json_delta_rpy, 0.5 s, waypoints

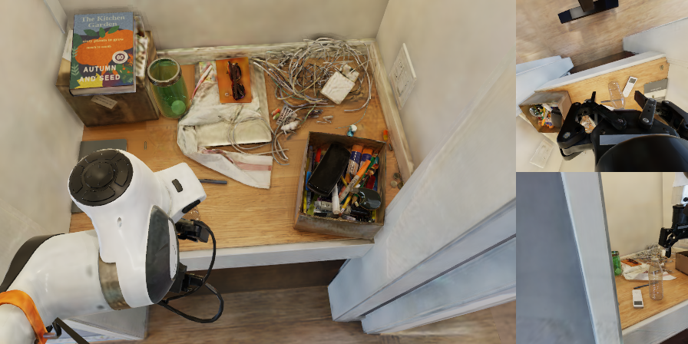R 466 54 237, 14 -1 -99, 19 98 1, 88. Camera 235 -110 943, 46 1 -89, 1 -100 0

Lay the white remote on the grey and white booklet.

{"arm": {"position": {"x": 22.2, "y": 62.9, "z": -40.7}, "rotation": {"roll": -1.3, "pitch": -2.3, "yaw": -5.0}, "grip": 0.99}}
